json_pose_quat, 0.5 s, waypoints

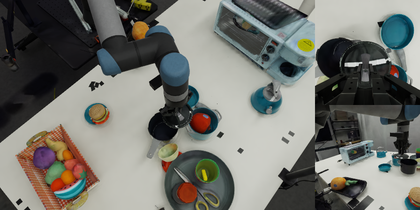R 711 -209 151, 2 10 -99, 19 98 10, 12. Camera 928 -550 971, -31 34 -89, 74 67 0
{"arm": {"position": [0.711, -0.209, 0.151], "rotation": [0.008, 0.097, 0.994, 0.050], "gripper": 0.012}}

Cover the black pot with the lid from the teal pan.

{"arm": {"position": [0.697, -0.269, 0.136], "gripper": 0.000}}
